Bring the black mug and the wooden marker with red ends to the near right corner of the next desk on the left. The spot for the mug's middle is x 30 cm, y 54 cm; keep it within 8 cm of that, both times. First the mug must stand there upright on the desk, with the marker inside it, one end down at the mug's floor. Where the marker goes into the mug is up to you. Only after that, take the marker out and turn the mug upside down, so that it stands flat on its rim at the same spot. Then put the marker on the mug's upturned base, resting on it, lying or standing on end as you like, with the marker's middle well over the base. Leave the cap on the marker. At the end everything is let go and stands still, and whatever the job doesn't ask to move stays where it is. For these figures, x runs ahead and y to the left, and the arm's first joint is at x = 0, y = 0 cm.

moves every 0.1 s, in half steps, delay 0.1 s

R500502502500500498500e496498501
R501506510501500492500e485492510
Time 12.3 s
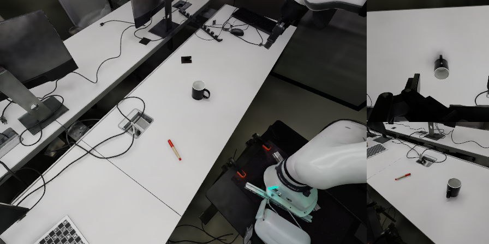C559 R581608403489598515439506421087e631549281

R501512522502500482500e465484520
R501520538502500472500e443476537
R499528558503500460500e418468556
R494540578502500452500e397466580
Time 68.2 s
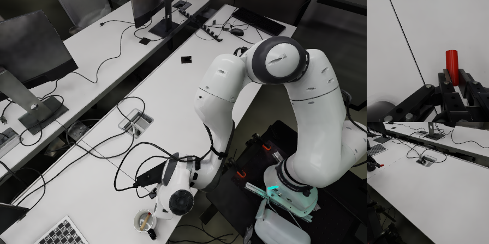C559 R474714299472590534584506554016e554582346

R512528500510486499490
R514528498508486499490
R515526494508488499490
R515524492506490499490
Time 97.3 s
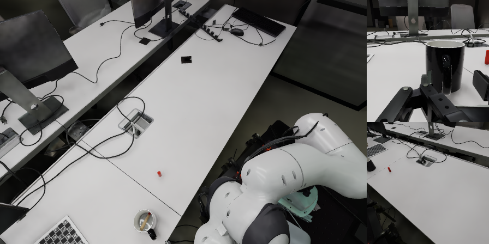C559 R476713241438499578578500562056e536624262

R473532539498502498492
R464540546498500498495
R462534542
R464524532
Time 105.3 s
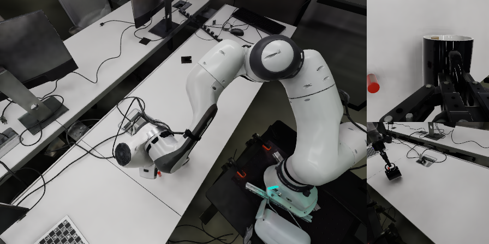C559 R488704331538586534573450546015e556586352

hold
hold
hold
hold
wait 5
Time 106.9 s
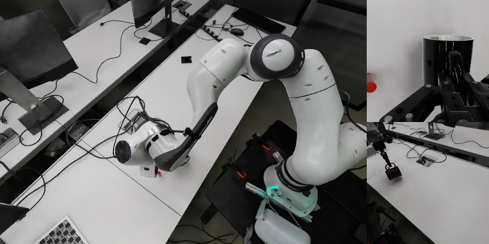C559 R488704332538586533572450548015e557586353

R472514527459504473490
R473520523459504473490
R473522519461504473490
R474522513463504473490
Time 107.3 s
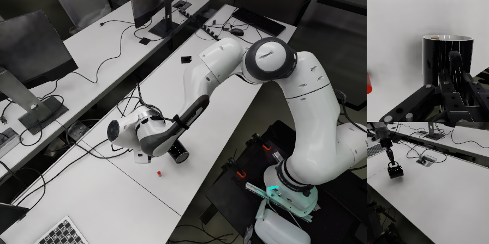C559 R486702338549585518565451557015e556592356

R472520511467504474490
R473518509467504474490
R473518509467504474490
R474520511467502476490
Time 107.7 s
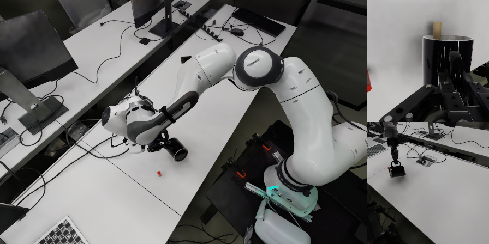C559 R483703342558582505561453565015e552601356

R476520511467504476490
R478522511469504474490
R483522506476504479490
R483524504478504481490
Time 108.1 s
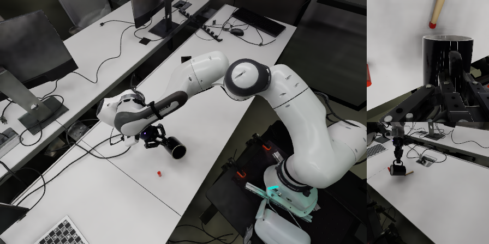C559 R481702345565576494556457571015e546609353

R486524500478504481490
R487522504478504481490
R492520501484504484490
R494522501484504484490
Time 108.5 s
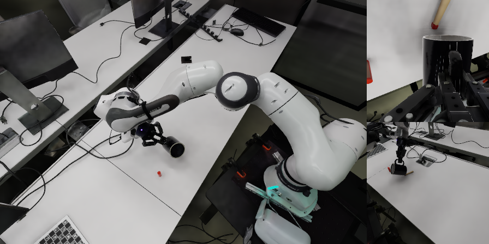C559 R479703346569571488554460574015e541616348

R494522501482504484490
R496522501484504484490
R499524496490504487490
R501524490493506491490
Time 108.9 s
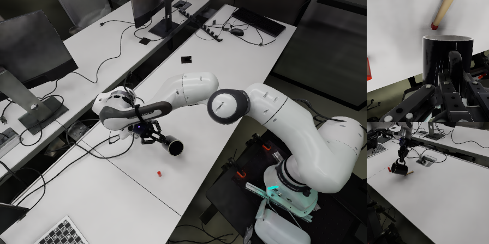C559 R477703349573566484551463578015e535624339

R505522489497506492490
R511516495497506494490
R514514498499504494490
R510512501499504496490
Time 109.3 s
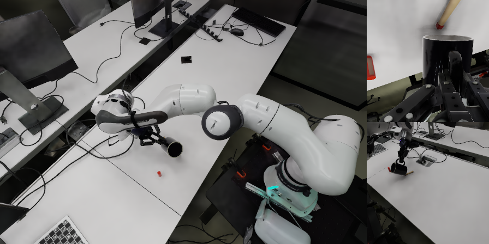C559 R476705347575564482550464579015e531631330

R503506506
R501498510
R497492510
R497492508
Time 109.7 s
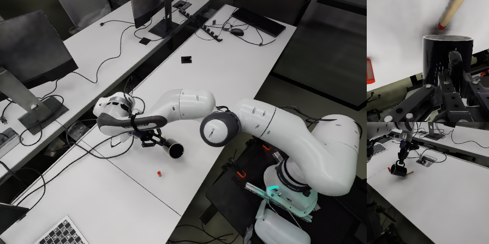C559 R477707347575563480551464578015e531635327

R498496502e502490512
Re502488512
hold
R498498504
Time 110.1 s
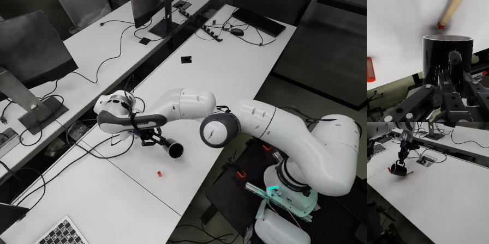C559 R477706347575563479552464577015e531635327

R495498505
R498498504
hold
hold
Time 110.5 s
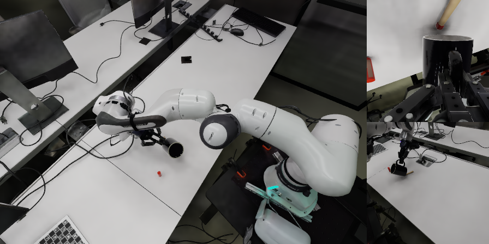C559 R477706347575563480551463578015e531635327

hold
hold
hold
hold
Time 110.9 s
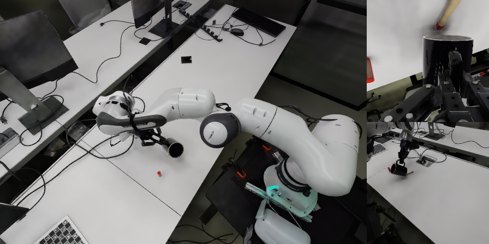C559 R477706347575563481551463578015e531634327

hold
hold
hold
hold
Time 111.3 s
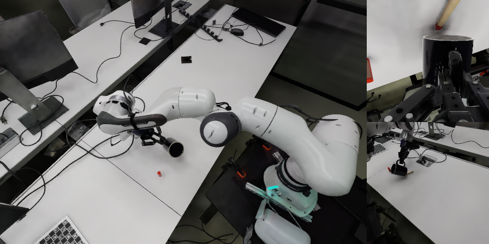C559 R477706348575563481551464578015e531633328

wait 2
R515486480509502505490
R529474465517502510490
R535470464517502510490e576342645
R554454455524500515490e600312652
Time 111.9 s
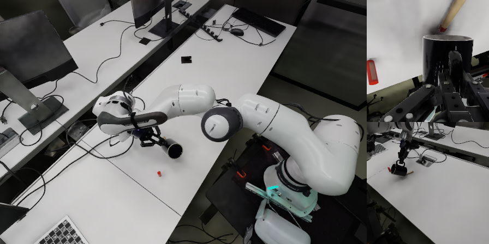C559 R476707346573565481553463577015e533629333

R576444443532498518490e615300642
R599452420534492518490e624300619
R612480399525482507490e602342584
R618514384519476496490e574388550
